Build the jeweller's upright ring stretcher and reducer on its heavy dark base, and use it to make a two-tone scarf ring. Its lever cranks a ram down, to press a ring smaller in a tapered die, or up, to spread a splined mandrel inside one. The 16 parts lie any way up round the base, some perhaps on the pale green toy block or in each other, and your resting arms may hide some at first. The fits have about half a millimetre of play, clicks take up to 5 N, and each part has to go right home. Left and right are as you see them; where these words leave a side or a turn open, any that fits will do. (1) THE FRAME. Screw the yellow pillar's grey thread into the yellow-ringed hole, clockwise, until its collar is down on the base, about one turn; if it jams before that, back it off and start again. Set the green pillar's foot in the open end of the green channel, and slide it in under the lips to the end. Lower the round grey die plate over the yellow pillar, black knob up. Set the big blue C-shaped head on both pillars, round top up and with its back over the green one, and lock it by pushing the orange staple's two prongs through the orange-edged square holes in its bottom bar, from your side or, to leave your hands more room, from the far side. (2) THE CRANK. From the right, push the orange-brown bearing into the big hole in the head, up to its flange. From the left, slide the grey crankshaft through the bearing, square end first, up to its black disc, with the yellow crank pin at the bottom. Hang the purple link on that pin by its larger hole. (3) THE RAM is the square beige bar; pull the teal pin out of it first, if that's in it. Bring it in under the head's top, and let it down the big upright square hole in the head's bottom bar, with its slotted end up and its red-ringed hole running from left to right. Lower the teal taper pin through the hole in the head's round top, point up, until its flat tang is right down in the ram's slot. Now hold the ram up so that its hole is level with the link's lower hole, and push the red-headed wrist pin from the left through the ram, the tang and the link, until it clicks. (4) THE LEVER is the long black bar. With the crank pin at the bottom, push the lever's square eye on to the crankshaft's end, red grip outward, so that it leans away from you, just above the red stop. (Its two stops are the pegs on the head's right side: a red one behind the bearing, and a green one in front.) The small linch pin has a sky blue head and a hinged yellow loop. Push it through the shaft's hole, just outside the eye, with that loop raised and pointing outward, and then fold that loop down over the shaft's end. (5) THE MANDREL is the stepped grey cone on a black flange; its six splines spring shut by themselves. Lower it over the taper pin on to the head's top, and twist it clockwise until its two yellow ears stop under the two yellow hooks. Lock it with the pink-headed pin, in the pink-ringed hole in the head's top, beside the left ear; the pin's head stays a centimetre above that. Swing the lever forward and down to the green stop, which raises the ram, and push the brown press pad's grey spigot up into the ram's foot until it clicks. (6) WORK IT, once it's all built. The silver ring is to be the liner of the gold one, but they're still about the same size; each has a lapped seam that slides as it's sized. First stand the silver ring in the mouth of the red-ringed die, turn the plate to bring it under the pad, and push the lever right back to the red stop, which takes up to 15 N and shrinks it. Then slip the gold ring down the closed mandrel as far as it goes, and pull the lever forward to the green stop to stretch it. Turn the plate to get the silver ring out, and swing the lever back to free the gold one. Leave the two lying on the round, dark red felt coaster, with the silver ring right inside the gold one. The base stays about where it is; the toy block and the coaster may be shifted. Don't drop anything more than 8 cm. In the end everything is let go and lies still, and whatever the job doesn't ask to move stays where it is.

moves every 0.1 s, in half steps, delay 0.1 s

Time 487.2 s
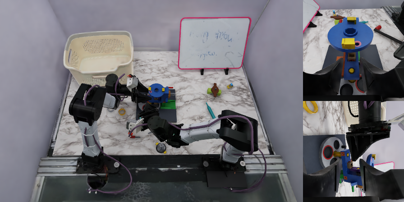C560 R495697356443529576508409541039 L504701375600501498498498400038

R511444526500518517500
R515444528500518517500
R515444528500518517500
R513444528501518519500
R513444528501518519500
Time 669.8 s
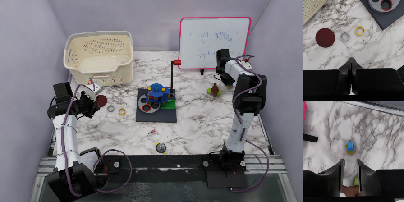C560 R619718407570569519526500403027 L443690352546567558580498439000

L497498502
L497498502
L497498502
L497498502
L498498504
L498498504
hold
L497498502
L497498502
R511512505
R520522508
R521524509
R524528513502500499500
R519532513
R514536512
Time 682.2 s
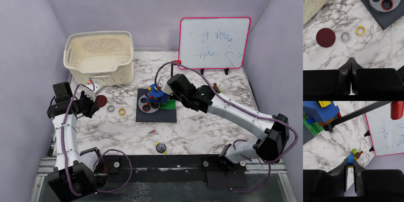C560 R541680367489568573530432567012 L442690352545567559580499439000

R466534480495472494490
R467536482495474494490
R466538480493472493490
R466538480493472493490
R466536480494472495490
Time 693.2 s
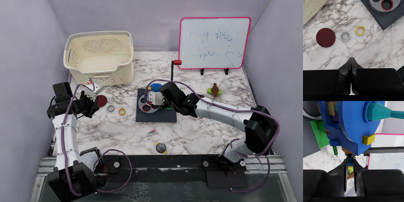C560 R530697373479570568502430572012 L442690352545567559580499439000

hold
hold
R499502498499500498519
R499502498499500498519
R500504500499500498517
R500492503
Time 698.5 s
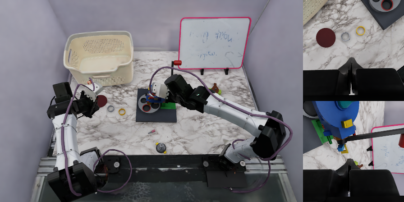C560 R533685370475572565522439576000 L442690352545567559580499439000

R494488492471512553500
R491484494474512556500
R487480495475512557500
R483480497478510558500
R482482498479510560500
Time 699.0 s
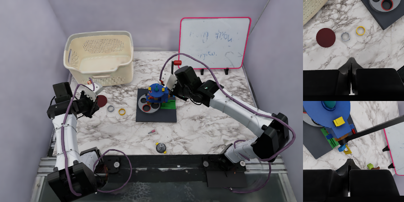C560 R535685371464574557545461580000 L442690352545567559580499439000

R482484498479510560500
R482488496479510560500
R484492494478508558500
R484492494478506558500
R484492494479504560500
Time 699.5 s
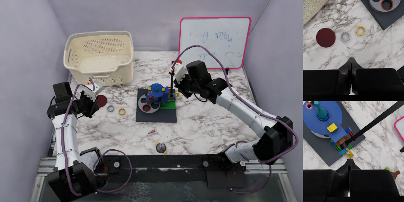C560 R536685373450568553563487577000 L442690352545567559580499439000

R484492494479504560500
R487500492479502560500
R487506492480502561500
R487510489484498553500
R485508486490494544500
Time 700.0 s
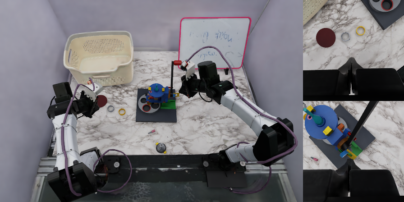C560 R538690373437560549570517569000 L442690352545567559580499439000

R482496488497492537500
R483492490502492530500
R487494489501492526500
R492496489502492523500
R495498489502492523500
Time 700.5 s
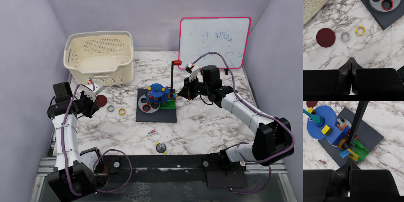C560 R537693373430554547568530567000 L442690352545567559580499439000

R495498489502492520500
R495494489504492516500
R492488489505492514500
R493486490505492511500
R495488489504492509500
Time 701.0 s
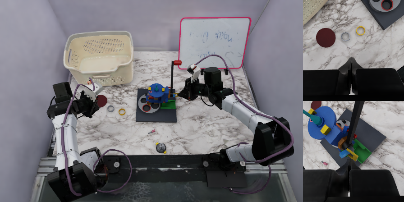C560 R537694373428551547567534566000 L442690352545567559580499439000

R495490489506492508500
R495492489505492506500
R495492494503494505500
R498494497
hold
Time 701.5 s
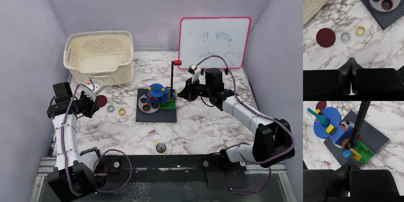C560 R536692371424547545563535569000 L442690352545567559580499439000

hold
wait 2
R503516508
R506526515
R506526515
R502528516
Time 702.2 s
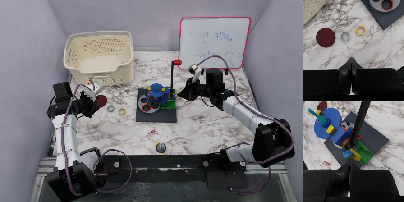C560 R537693373424546546563535569000 L442690352545567559580499439000

R496526515
R494520516
R496516515
R497510512
R497506512
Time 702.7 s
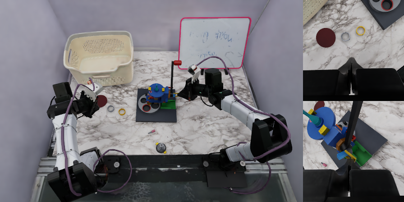C560 R537696374424547546563536569000 L442690352545567559580499439000

R497504512
R498504514
R498504514
R496504515
R495506511503498498500
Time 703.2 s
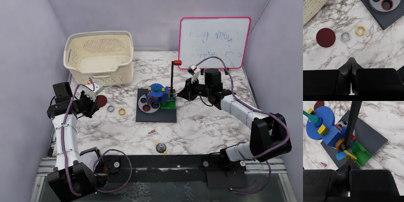C560 R537697374424547545563536569000 L442690352545567559580499439000

R495510506
R495508506
R495510506
R497514507
R497516507
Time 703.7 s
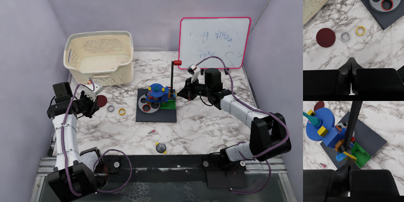C560 R536696375424546546563535569000 L442690352545567559580499439000

R500514510
R501514512
R501514512
R498510511
R500508510
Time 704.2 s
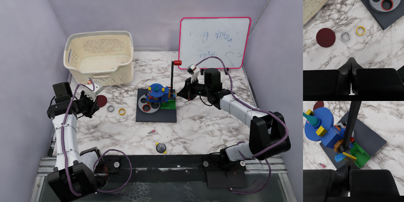C560 R536697375424546545563535569000 L442690352545567559580499439000

R500506510
R500504510
R497504510
R497502510
R499496508
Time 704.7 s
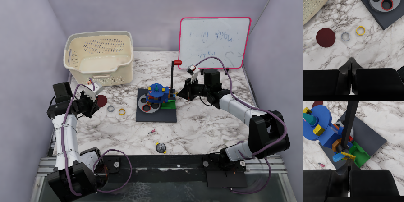C560 R536699375424548545563536569000 L442690352545567559580499439000

R499490508
R497488507
R498492504
hold
hold
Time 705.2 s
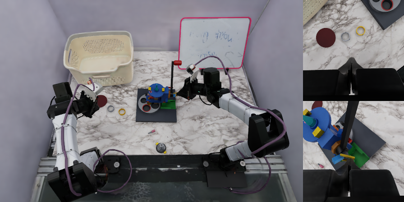C560 R536698377424547545563534570000 L442690352545567559580499439000

hold
R502504499
R502508499
R500508500
R500510500
R500510503
R501510504
R501508504
R500506503
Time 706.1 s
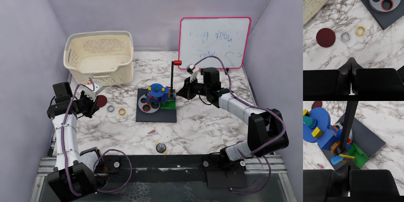C560 R536699377424547545563535570000 L442690352545567559580499439000

hold
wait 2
R499506506
R499510508
R499512508
R499510508
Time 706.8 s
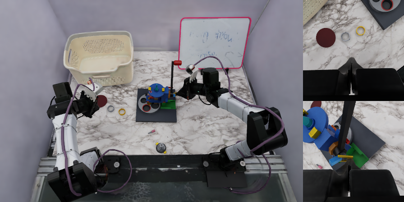C560 R536700378424547545563535570000 L442690352545567559580499439000

R497506507
R496504508
R496502505
R498500504
hold
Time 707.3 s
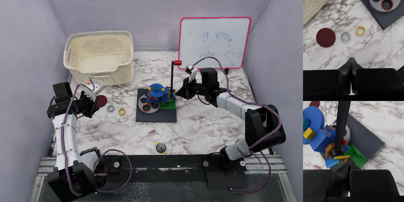C560 R535702379424547545563535570000 L442690352545567559580499439000

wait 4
R494498502
R490500500
R487502502
R486504500
R483504500
R484504499
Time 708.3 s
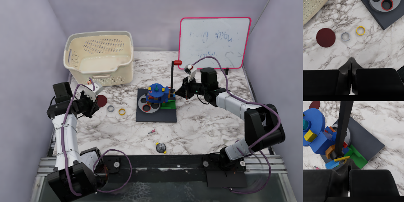C560 R534701379424546545562534571000 L442690352545567559580499439000

R487502499
R492502499
R494502499
R496502498
R496502498
R496502498
R496502498
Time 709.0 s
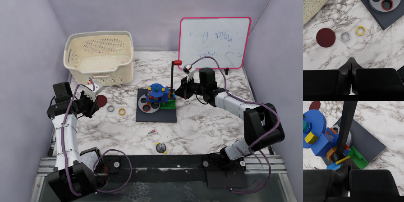C560 R533701380424547546563534570000 L442690352545567559580499439000

R498502497
hold
R513502498
R524502500
R532502499
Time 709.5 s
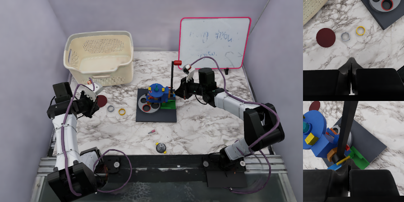C560 R533701379424547546563534569000 L442690352545567559580499439000

R534500496
R532500489
R527500483497494500500
R526498479497494500500
R526496479500494500500
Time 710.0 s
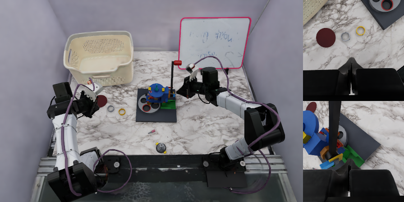C560 R537702381426547548565535567000 L442690352545567559580499439000

R525496480500494500500
R519498479500492500500
R513504476497492500500
R510506476497492500500
R508504477497494500500
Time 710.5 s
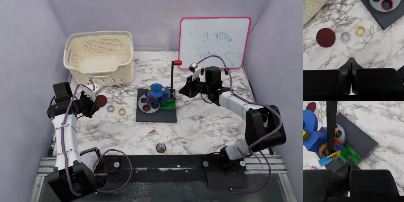C560 R539701381426547548565534568000 L442690352545567559580499439000

R508504480498494501500
R508504480498494501500
R506504481
R506508484
R502510486
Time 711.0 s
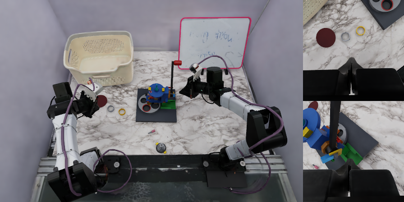C560 R540700379424546546563534570000 L442690352545567559580499439000

R503508493
R502504499
hold
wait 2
R497508490498494494500
R498518477495486486500
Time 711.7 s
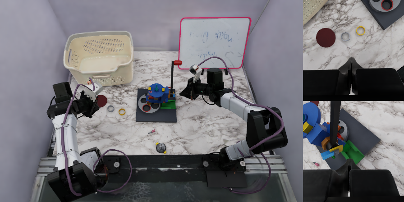C560 R541701378424547545563535570000 L442690352545567559580499439000

R497528455494474477500
R500532441492466471500
R498526432491458470500
R498520425492452471500
R502516420490448473500
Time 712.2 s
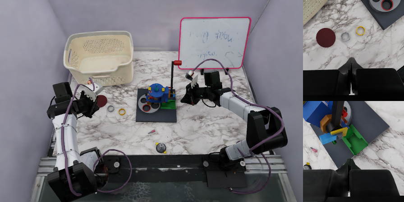C560 R542707369426561529555530578000 L442690352545567559580499439000

R506516412489446474500
R505510408488444477500
R505506408488444479500
R503500412488442484500
R499494417491440487500
